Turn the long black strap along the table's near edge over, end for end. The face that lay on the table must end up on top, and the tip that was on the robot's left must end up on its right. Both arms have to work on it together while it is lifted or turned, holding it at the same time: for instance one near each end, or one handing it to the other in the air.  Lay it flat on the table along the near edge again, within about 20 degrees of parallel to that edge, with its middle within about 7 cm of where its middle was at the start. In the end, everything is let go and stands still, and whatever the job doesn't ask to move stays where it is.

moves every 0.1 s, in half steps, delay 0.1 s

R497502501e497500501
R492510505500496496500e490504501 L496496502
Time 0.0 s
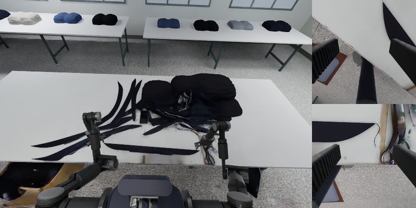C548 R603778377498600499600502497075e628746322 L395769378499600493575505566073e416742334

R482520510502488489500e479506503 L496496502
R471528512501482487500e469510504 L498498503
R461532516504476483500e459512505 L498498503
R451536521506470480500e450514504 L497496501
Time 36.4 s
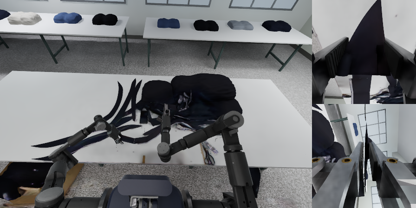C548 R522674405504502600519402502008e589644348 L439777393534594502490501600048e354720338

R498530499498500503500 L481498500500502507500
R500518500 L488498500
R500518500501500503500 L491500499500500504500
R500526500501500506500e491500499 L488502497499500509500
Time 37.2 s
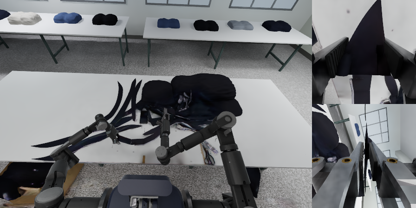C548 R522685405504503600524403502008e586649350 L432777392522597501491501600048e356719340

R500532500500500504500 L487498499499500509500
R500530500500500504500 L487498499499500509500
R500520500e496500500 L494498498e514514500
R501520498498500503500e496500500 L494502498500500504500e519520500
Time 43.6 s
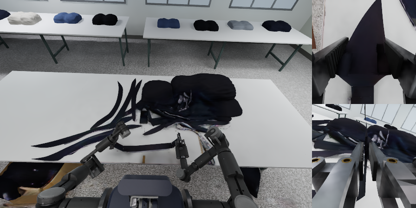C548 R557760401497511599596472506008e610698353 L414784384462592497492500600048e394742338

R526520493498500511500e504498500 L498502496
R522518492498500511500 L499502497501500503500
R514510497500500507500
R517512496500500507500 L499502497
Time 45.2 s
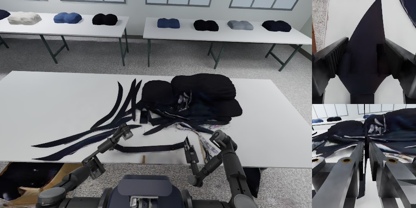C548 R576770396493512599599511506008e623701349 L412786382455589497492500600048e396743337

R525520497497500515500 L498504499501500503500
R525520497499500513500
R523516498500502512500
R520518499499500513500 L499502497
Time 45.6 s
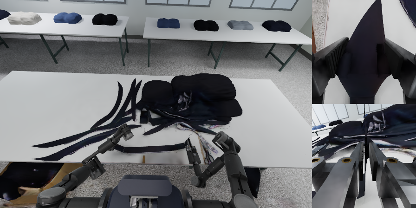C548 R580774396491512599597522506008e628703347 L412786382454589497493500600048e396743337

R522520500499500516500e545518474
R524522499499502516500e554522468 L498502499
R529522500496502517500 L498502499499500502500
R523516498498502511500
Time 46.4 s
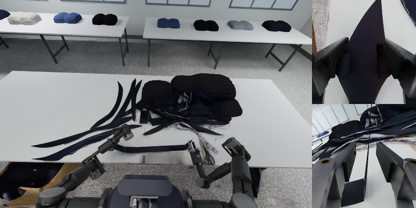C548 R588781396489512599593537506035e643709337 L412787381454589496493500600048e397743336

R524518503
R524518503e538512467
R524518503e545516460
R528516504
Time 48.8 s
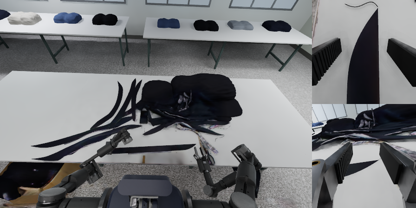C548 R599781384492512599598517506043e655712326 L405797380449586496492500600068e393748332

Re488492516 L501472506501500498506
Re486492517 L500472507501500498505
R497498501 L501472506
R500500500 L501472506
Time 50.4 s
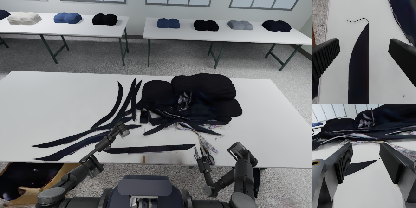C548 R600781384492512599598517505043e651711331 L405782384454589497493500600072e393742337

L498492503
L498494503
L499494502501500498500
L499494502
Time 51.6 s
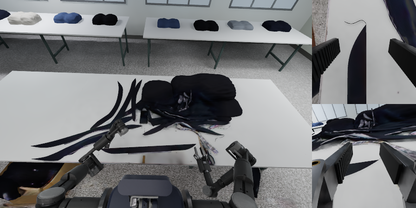C548 R599781384492512599598517506043e649711332 L404779386456590497493500600072e392740339

L499496502
hold
hold
hold
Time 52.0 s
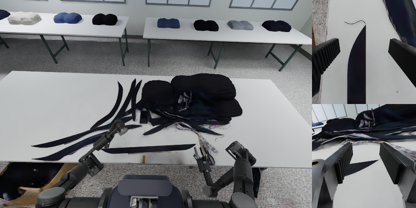C548 R599781384492512599598517506043e649711332 L404778386457590497493500600072e392740339

hold
hold
hold
hold
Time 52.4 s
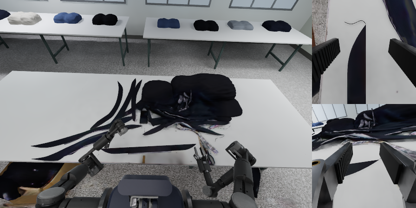C548 R599781384492512599598517506043e649711332 L404778386457590497493500600072e392740339

hold
hold
hold
hold
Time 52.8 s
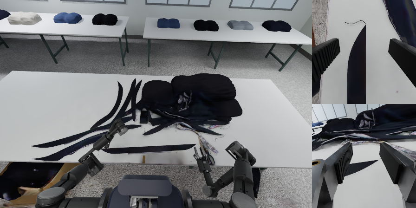C548 R599781384492512599598517506043e649711332 L404778386457590497493500600072e392740339

hold
hold
hold
hold
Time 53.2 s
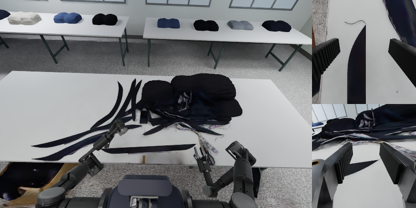C548 R599781384492512599598517506043e649711332 L404778386457590497493500600072e392740339

done
